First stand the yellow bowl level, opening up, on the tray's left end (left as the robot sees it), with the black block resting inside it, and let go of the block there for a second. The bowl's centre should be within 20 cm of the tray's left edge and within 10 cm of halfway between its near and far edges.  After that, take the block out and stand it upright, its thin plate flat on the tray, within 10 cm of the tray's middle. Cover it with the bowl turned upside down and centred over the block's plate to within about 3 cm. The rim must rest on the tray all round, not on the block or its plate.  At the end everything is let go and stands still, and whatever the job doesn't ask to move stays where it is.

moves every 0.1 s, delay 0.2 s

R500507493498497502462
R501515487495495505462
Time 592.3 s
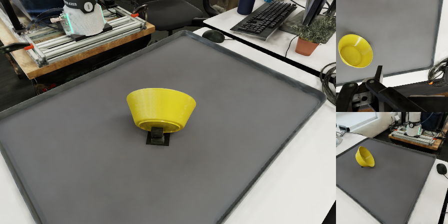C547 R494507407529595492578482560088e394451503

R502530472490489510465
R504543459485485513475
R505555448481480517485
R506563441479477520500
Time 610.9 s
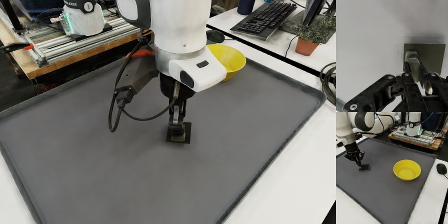C547 R509601336502600498513502599015e442478420

R525464597503500503490
R523471597503501503490
R522478595503501502490
R522482593503501502490
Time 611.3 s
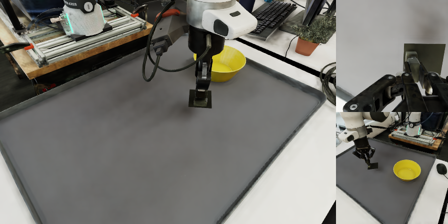C547 R523591359501600498512502599015e445469431

R523487591
R524491589
R522496583
R520500576
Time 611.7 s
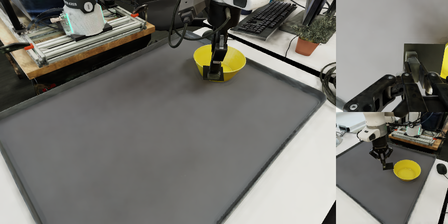C547 R534590381500600500512500599015e448464439

R512503559
R505504544
R497501525
R492498512
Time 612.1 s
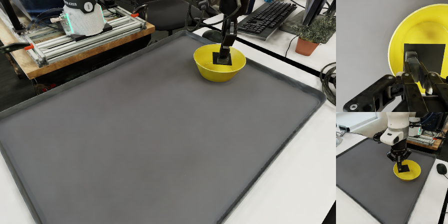C547 R544592402499600501512499599016e452463444

R490496505
R489495504
R489495504
R489495503
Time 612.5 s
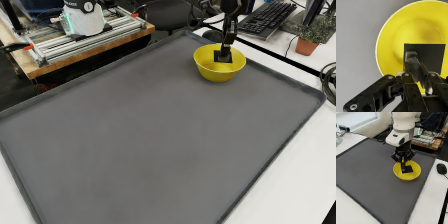C547 R545593406499600501513499599016e452463446

R491494502
R493494501
R496495501
R499498501
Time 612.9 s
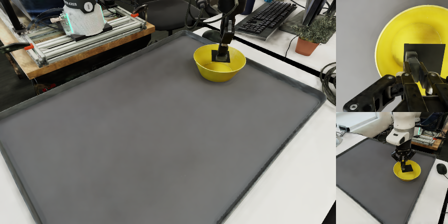C547 R543592406499600501513499599016e452462446

hold
R502501501
R502502501
R502502500
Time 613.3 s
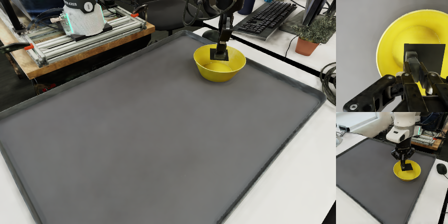C547 R542591406499600500513500599016e450461447

R502502500
R502502500
R502502500
R502502500
R502502500
R502510500
R502518500
R502530499
R502538499
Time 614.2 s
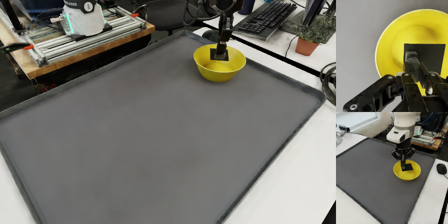C547 R542592407499600500513500599016e451462447

R501539498
R501536497
R501527497
R502518496
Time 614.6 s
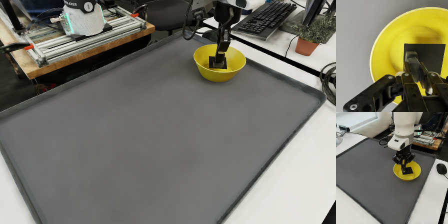C547 R542601407500600502512498599016e454465443

R503512496
R503509496
R504506496
R503505496
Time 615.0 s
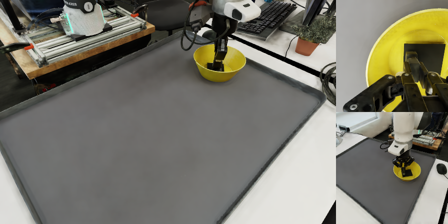C547 R542607407500600502512498599016e456468441

R503503496
R503502495
R503502495
R503501495
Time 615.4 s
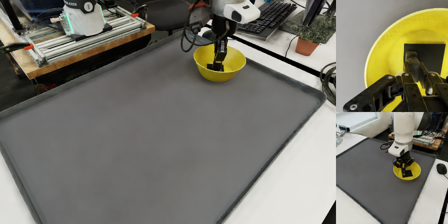C547 R542608408500600502512498599016e456469440

R503501496
R503501498
R501501499
hold
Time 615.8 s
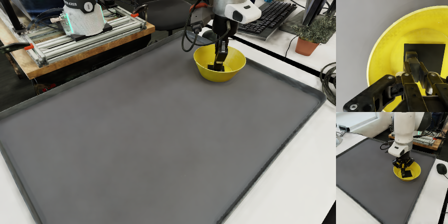C547 R542609407500600501513499599016e457469441

hold
hold
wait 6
R498501500500500500523
R498501500500500500523
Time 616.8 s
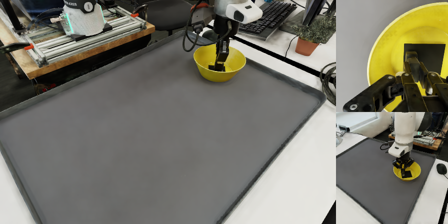C547 R543609406500600500513500599016e458469441

R498501500500500500523
R499499500500500500514
R501497500500500500505
R501496500
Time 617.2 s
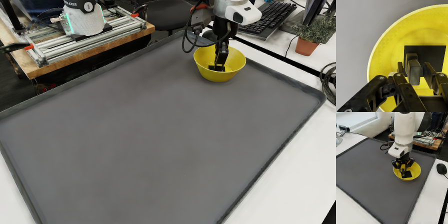C547 R542610406499600500513500599039e458470441

R501496500
R501496500
R501497500
R500497501
R500498501
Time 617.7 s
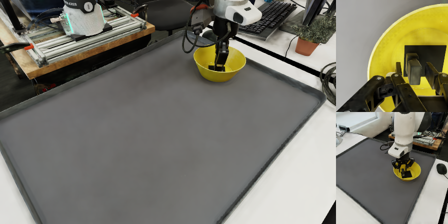C547 R543610406499600500513500599039e458470441

R499498502
R499498502
R499498502
R499498501
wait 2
